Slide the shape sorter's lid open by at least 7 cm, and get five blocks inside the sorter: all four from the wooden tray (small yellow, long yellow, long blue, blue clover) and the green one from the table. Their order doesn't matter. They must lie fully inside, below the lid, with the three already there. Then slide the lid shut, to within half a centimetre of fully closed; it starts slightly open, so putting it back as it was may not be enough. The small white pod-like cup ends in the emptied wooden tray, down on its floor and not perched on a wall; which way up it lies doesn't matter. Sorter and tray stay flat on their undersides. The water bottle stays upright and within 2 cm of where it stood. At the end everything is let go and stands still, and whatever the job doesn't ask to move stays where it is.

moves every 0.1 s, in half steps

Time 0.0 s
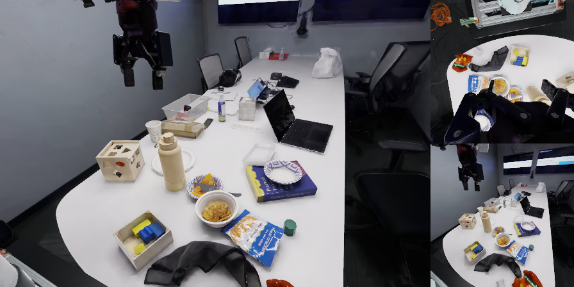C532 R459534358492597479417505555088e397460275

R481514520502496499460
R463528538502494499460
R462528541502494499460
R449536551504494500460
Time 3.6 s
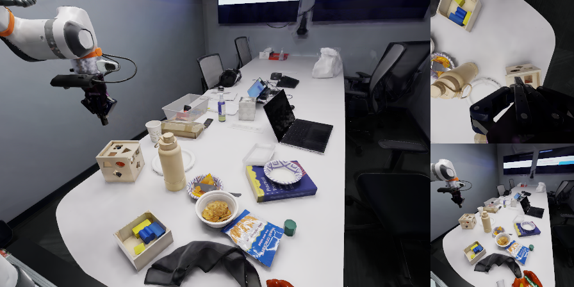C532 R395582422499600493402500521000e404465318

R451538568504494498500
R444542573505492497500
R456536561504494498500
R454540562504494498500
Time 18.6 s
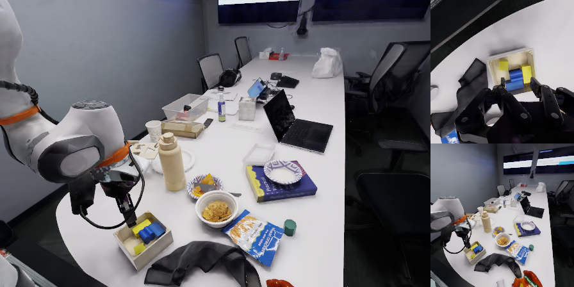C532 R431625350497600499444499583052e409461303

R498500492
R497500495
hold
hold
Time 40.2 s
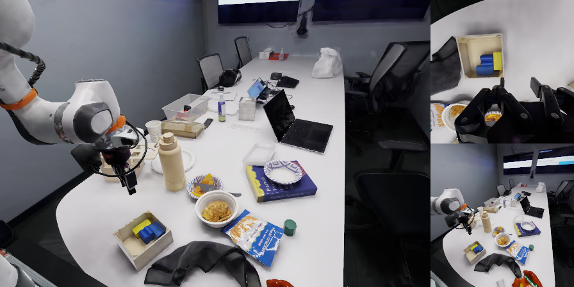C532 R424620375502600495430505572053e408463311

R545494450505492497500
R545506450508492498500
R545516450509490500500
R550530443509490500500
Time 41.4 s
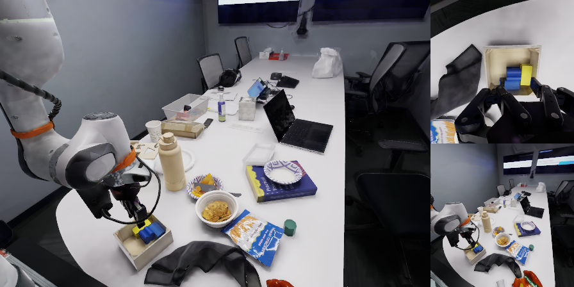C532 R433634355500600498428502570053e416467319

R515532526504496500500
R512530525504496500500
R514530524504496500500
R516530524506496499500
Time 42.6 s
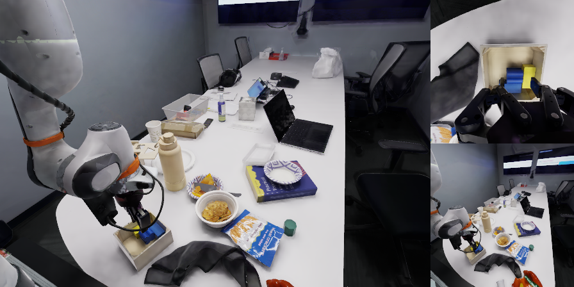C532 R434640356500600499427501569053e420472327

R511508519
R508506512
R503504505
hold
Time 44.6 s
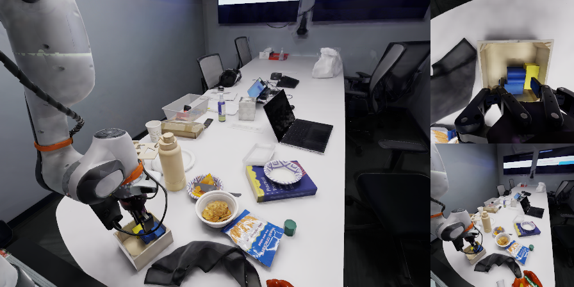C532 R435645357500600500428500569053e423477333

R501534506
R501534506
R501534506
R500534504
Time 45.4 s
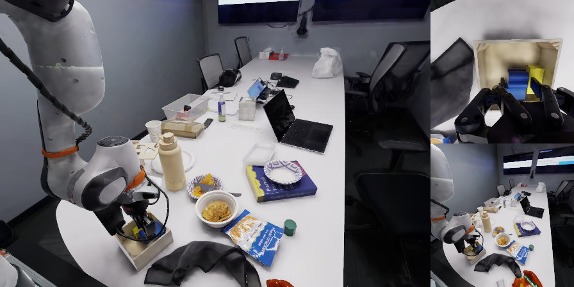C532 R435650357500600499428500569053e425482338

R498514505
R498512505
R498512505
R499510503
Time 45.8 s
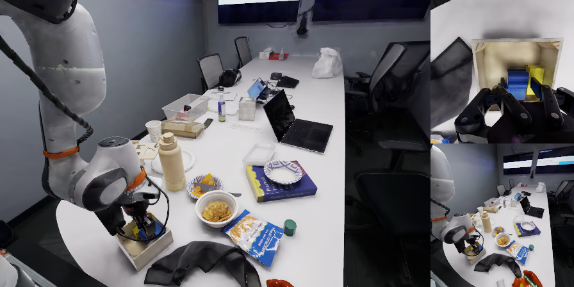C532 R435651358500600499428500569053e426482339

R499508503
R500506500
hold
hold
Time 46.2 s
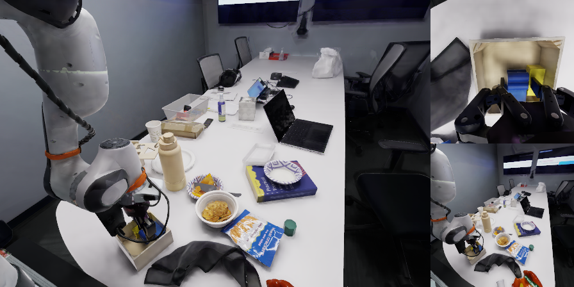C532 R435652358500600499429500570053e426484340

hold
hold
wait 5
R498496501502498499460
R498496501502498499460
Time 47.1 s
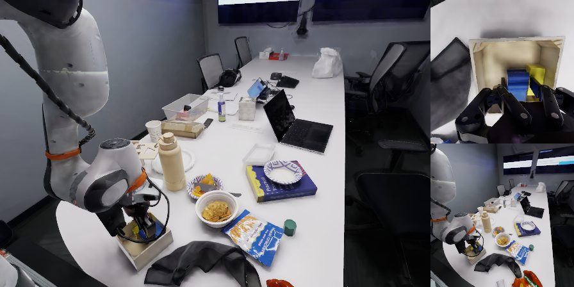C532 R435652358500600500429500570047e426484340

R499498498500498500460
R498498496500498500460
R498498496500498500460
R498498496500498500460
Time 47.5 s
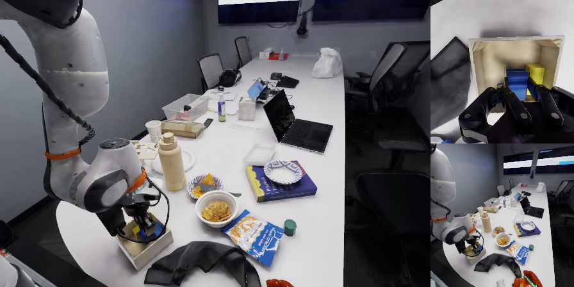C532 R435652359500600500429500570040e426484340

R498498496500500500460
hold
hold
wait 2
R495474485495500503490
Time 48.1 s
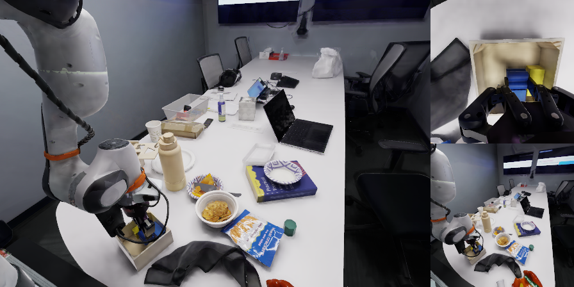C532 R435652358500600500429500570040e426483339

R488448470491500504490
R486402467488500503490
R488362470488500503490
R484334494494500496490
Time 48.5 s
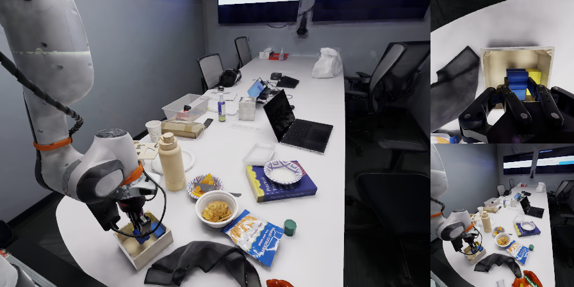C532 R434642354498600495428502570040e421474329

R475320517497500493490
R469362519501502493490
R450382544504504494490
R443398561505504493490
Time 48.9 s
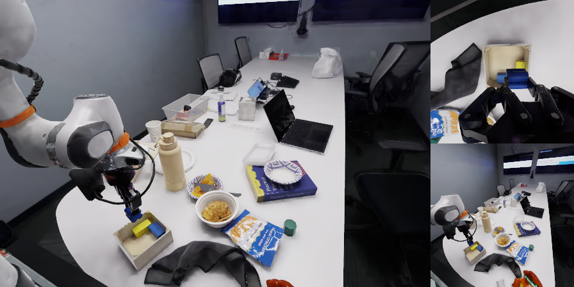C532 R430622359502600496428505570040e410461305

R442422577505504493490
R441440586505504493490
R445458589505504491490
R460474570501504493490
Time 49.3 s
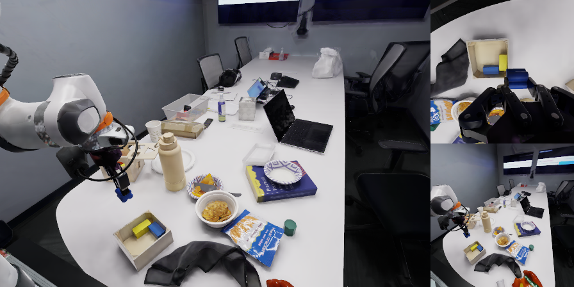C532 R421613370506600501430503571040e406459297

R463486571501502493490
R461492576502502495490
R456496588503502492490
R461500576501502493490
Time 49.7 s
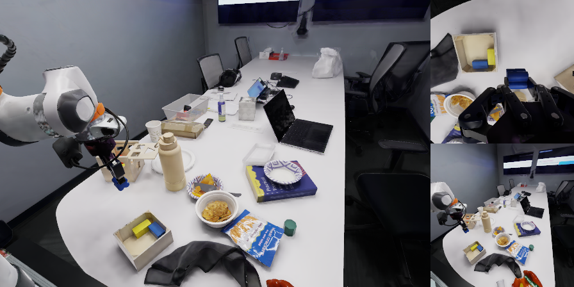C532 R416610380509599505430503571040e405460300

R457504581501502493490
R454506584502504495490
R449504593502504495490
R458506578500502496490
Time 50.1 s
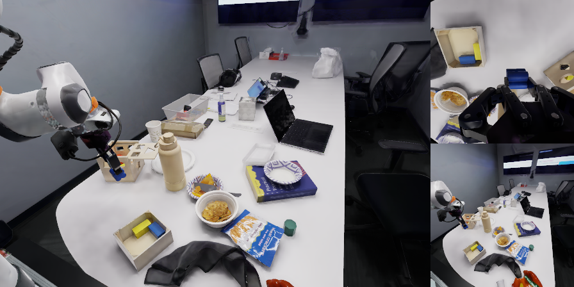C532 R410609390511599509431501572040e404461305

R455506582499502494490
R454506584501502493490
R447504594503504492490
R455506577501502493490
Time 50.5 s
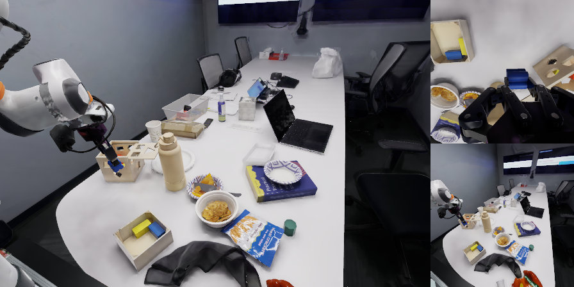C532 R404608400514598512431500573040e403462311

R452508581501502493490
R451508583501502493490
R447506594503504492490
R454508580501504493490
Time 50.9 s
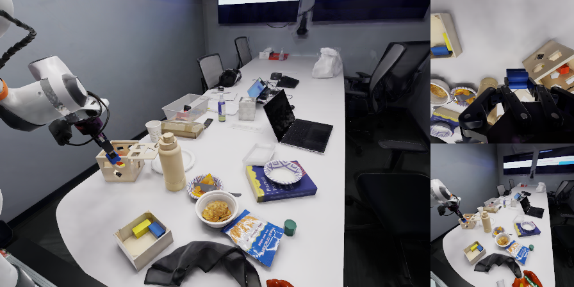C532 R398606411516597516432500573040e401465317

R451510583500504491490
R450510586500502491490
R445510593502502490490
R451510579503502492490
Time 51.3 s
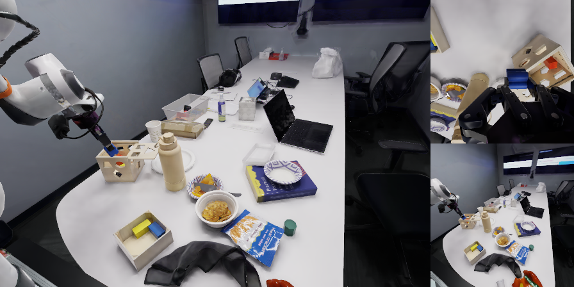C532 R392605421519596518432500574040e399467323

R450514582503502492490
R450516586503502492490
R446516595503504492490
R454518580501504493490
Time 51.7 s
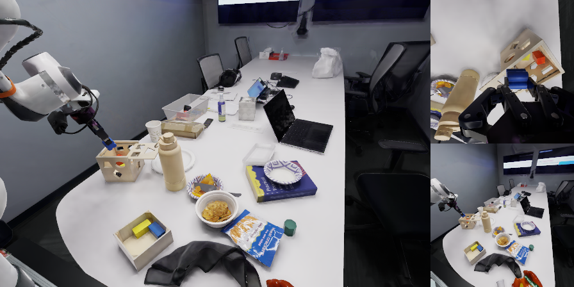C532 R386605431522595522433498574040e396471329

R459534582502502490490
R465550584502502490490
R469556584502502490490
R480576578501502493490
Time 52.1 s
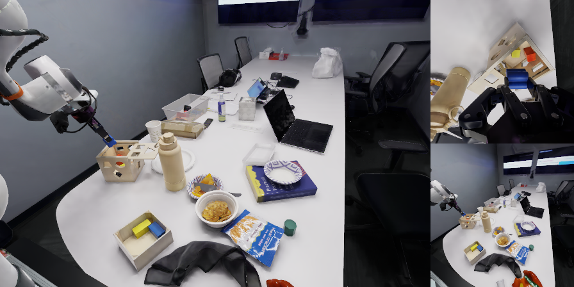C532 R382608441524594524433498574040e393476336

R491592573501502493490
R496582557499502494490
R503590552
R503592547
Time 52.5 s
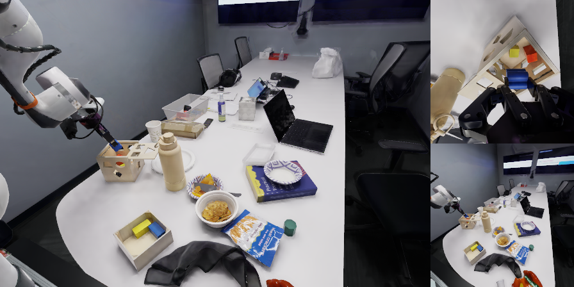C532 R383618446527594523434500575040e391484344

R499576540
R499576536
R499570534
R498566532
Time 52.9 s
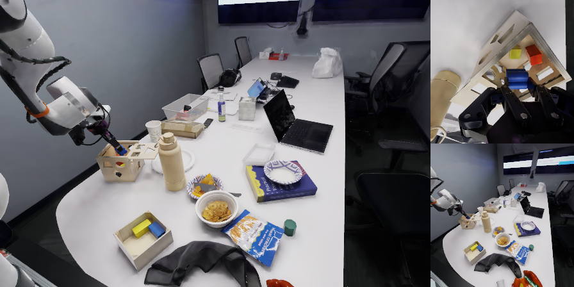C532 R386626449527594523434501575040e391489349

R496560529
R495554527
R494548525
R493544523
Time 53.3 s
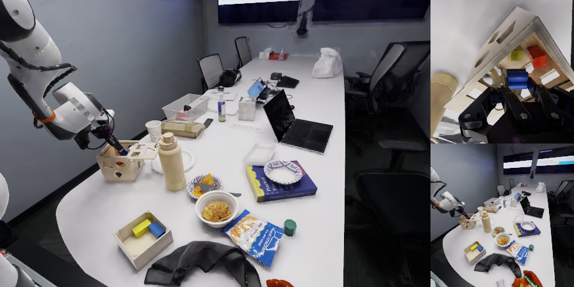C532 R387631451527594523434501575040e391493352

R493542521
R493540521
R493540519
R493538519
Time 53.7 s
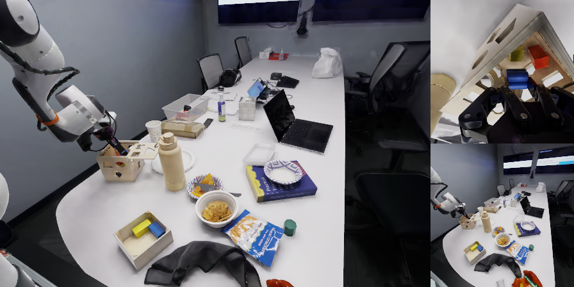C532 R387634452527594523434501575040e390495354

R493532517
R490528516
R489524514
R488522512
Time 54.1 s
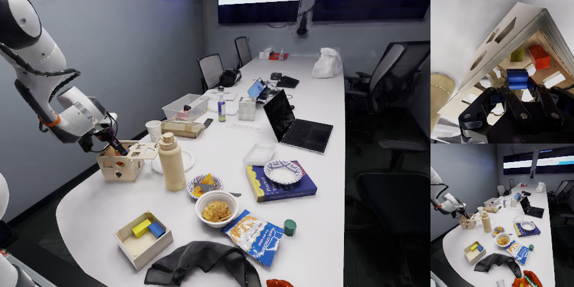C532 R388635452527593523434501575040e390497354

R488522512
R488522512
R490520511
R491516509
R496508506
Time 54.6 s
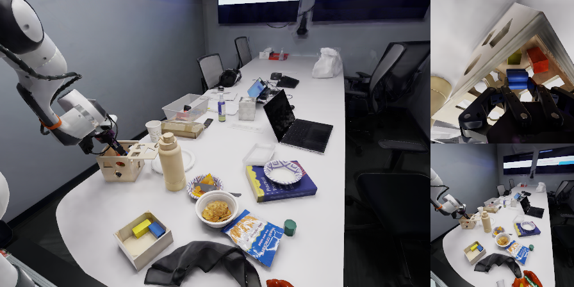C532 R386638454527593523434500575040e389499356

hold
R503496501
R502494499
R501496497
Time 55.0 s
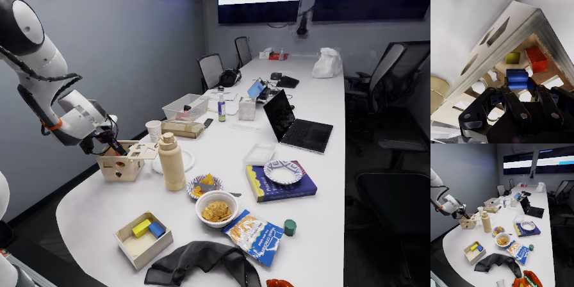C532 R386638454527593524434500575040e389500356

R500496496
R499496494
R499496494
R499496494
R499496494
R499496494
R498502501497500504490
R497508508496500506490
R495508509495500507490
R498512505495500507490
R503518501495498504490
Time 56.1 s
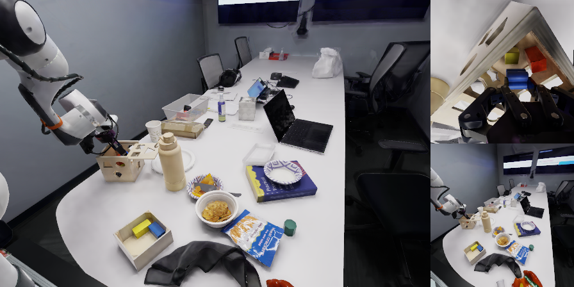C532 R386638455526594523435499576040e390500356

R504520498495498503490
R505524496495498503490
R505526493495496503490
R505526493495496504490
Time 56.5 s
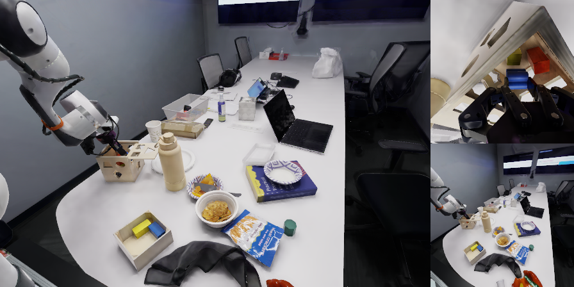C532 R387640454526594523435500576040e390500356

R505522496
R504518498
R502514499
R500514500
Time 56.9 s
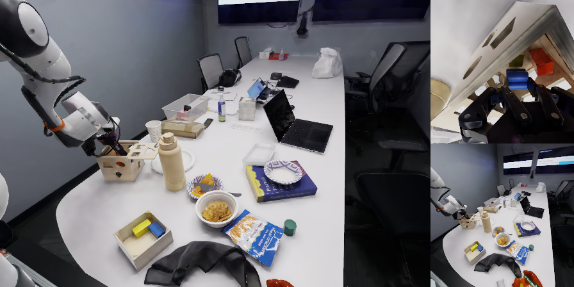C532 R388641453526594522434500575040e391501357

R498512501
R496510502
R496506502
R495502504
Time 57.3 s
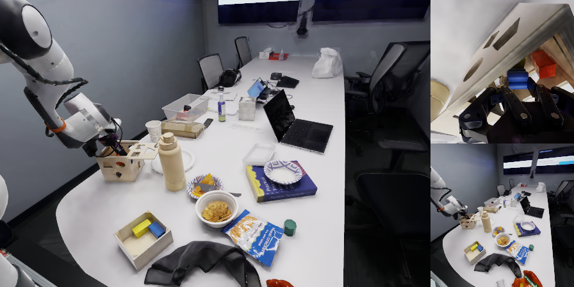C532 R388642453524595522433500575040e391501357

R498500505
R498500505
hold
hold
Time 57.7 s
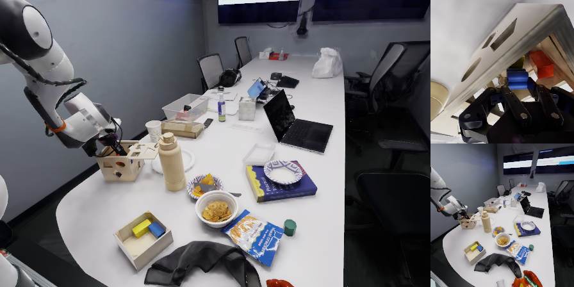C532 R387642453524595522433500574040e391502357

hold
hold
hold
hold
R501498497499502498514
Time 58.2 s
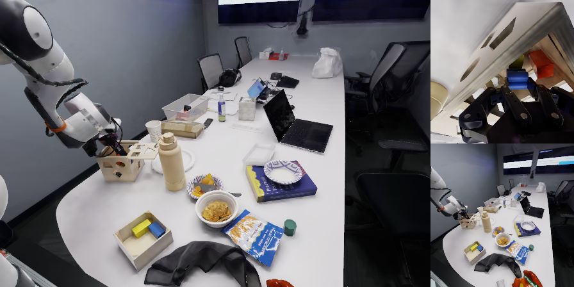C532 R387642454524595522433499575040e391502358

hold
hold
R501498497499502498496
R501498497499502498489
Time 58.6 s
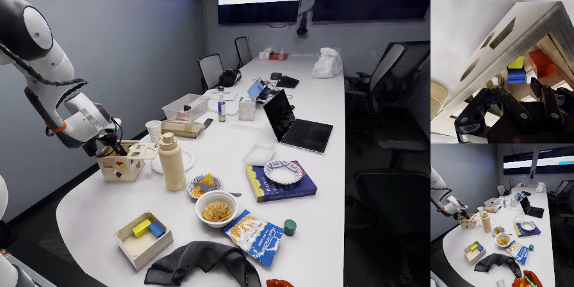C532 R387642454524595522433500575049e391502358

R501498497499502498489
hold
hold
hold
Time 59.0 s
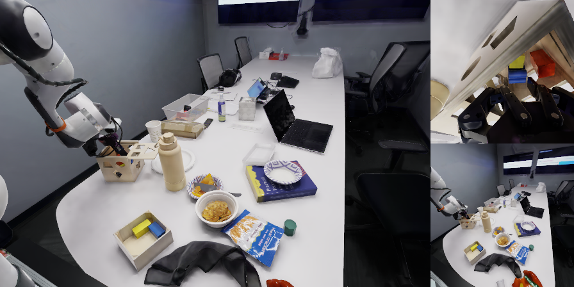C532 R388642454525595521434500575042e391502358

hold
hold
hold
hold
hold
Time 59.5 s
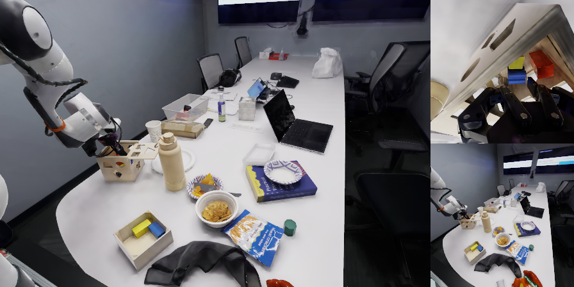C532 R387642453525595521434500575042e391502357

R496472487499500498500
R487446473496500500500
R477402462
R468368451
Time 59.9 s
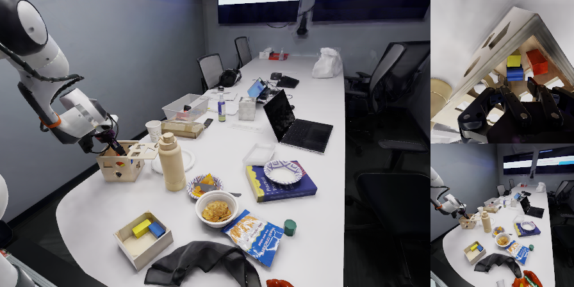C532 R385636453525595520435501576042e391497355

R477356424496496502500
R491358398495494503500
R517400379491492504494
R536440372490492507494
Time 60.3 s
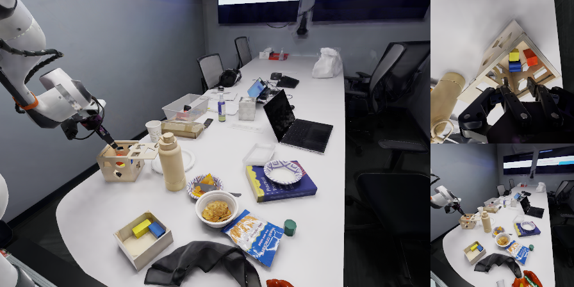C532 R383618444525595519435501576039e392483344

R548472373491492509495
R539490401493492508500
R536496409494490512500
R533498411497490512500
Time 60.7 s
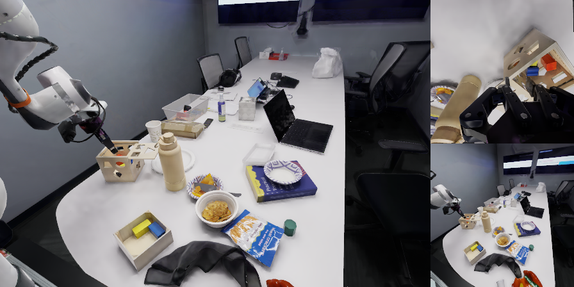C532 R389617430523596515435504576036e396476336

R535498406497490512500
R529494422498490510500
R530492419499490512500
R530490419499490512500
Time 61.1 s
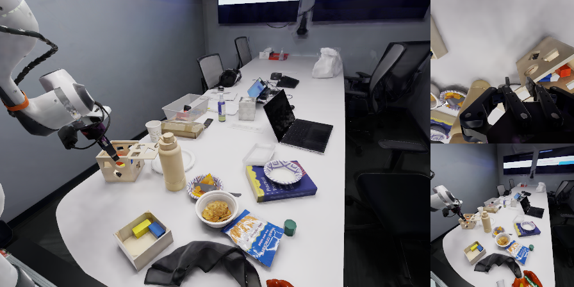C532 R395618419520597512434504575036e399472331

R536492409497490512500
R528492424499490512500
R530490424499490512500
R530490419501490511500
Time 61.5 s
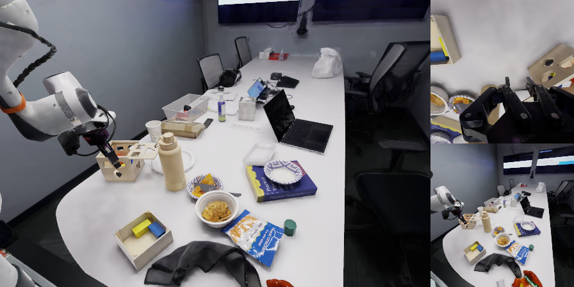C532 R400618408516598510433503574036e402469326

R535492410501490511500
R527490427503492510500
R528490424501492511500
R532488423501492511500
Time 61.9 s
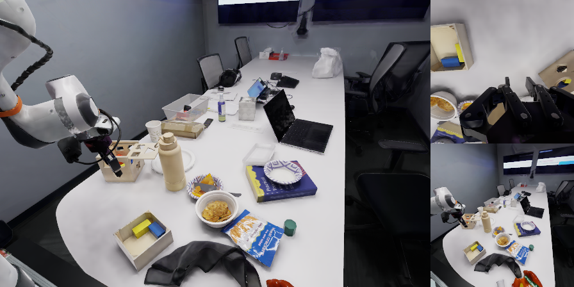C532 R405619397512599507432503574036e404466320

R536490414501490511500
R529488431502490508500
R532488427503490507500
R531488425503490507500
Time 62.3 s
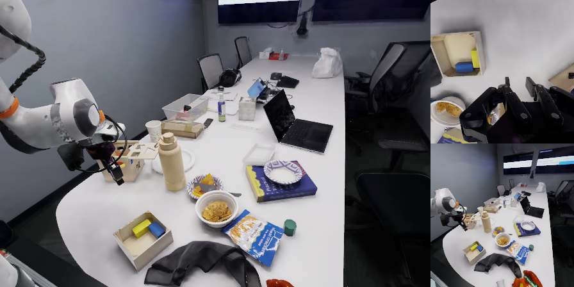C532 R410620386508600504431502573036e406464315

R537490416502492508500
R532490432503492507500
R534488433503492507500
R537488429503492507500
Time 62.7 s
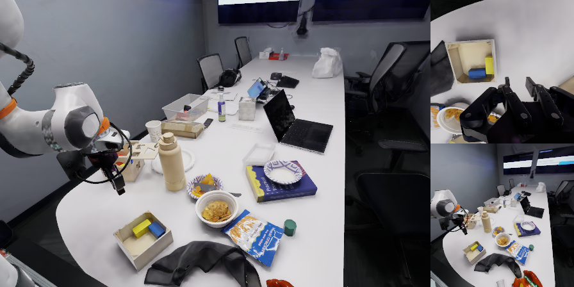C532 R415620375504600501431502572036e406462310

R543490419503492505500
R538490435504492505500
R540502434505492502500
R539514433505492502500
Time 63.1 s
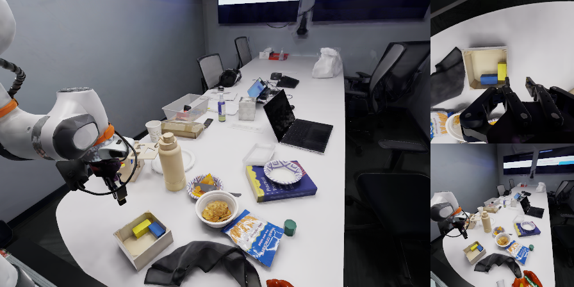C532 R419621365501600499430501571036e407461305

R541526425504492503500
R537520442504494503500
R528538458504494500500
R523550474505494497500
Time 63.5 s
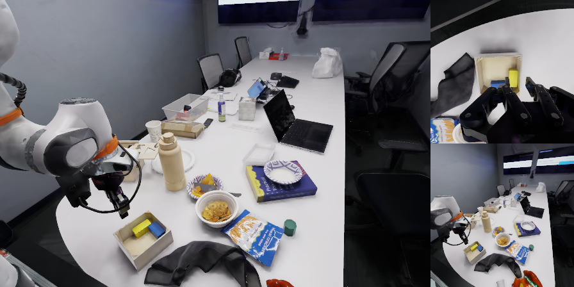C532 R423625356499600499429500570036e409462307

R518560478504494498500
R516562479503494496500
R516556483504494498500
R513538494504494498500
